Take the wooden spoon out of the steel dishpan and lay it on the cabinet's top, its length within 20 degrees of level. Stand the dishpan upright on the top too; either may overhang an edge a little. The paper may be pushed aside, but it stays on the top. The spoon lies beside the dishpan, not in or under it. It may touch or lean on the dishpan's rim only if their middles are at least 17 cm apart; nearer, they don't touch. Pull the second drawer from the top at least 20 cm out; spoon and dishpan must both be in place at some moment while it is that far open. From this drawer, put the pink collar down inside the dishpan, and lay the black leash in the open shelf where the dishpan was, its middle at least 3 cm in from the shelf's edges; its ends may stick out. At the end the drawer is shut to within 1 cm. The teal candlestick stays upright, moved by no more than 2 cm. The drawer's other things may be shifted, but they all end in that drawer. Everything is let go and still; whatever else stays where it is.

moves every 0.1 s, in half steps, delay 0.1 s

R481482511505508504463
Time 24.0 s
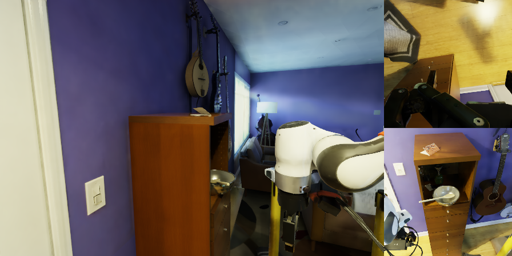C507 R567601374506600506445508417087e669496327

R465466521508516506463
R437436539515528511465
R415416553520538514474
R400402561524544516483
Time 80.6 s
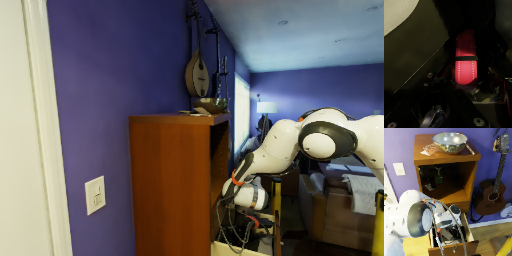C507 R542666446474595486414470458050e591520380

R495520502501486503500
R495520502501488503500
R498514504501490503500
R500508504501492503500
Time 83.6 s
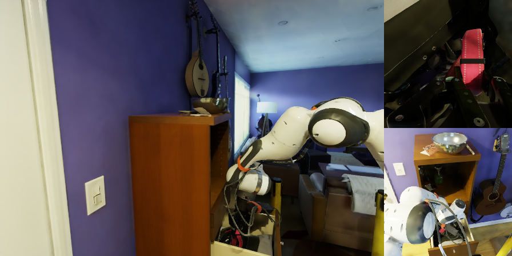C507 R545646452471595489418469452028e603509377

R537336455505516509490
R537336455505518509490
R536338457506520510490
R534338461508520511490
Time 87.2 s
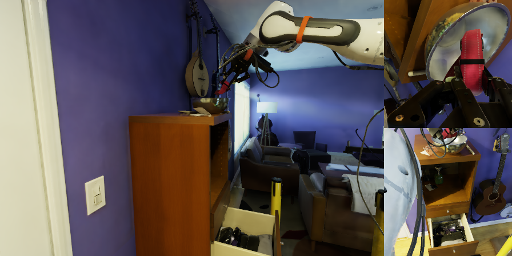C507 R533478467449573546415448489027e636492361

R422522560494502495490
R427544556491502491490
R436562551488502488490
R452554539489502490490
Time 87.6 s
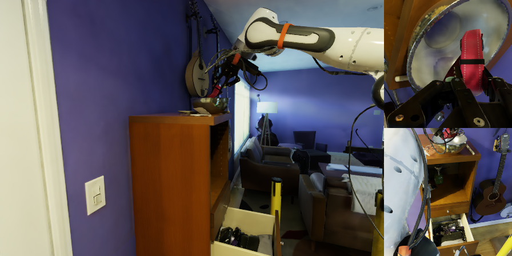C507 R524483473452576544413451491027e627495368

R464556529489502490490
R474552521489502490490
R481550516489502490490
R483538512491502491490
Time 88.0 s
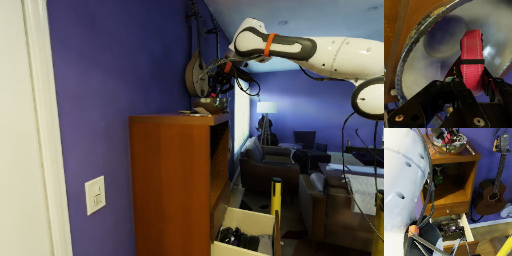C507 R521492476457581540411455494027e621498373

R483534512492502494490
R484530510494500495490
R486530511494500495490
R487528509494500495490
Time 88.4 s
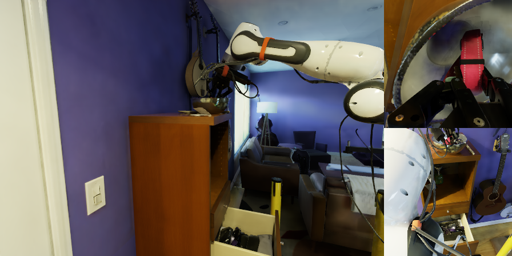C507 R520496477459583538410458495027e618499375

R487528509494500495490
R487526509495500496490
R488526507495500496490
R488522507
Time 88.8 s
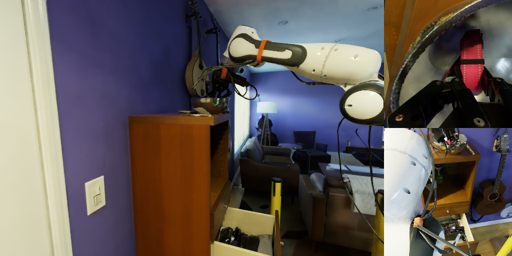C507 R519499478461585536409460496027e617500376

R490516506
R491512505
R491508505
R491508505
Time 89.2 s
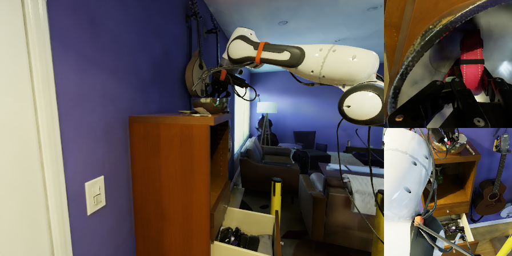C507 R519500478462585536408460496027e616501376

R491508505
R493508505
R494506504
R496504503
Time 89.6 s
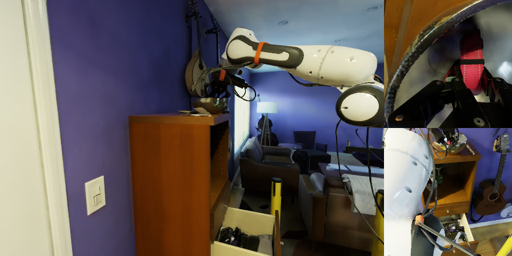C507 R518501478462585535408460497027e616501377

hold
hold
hold
hold
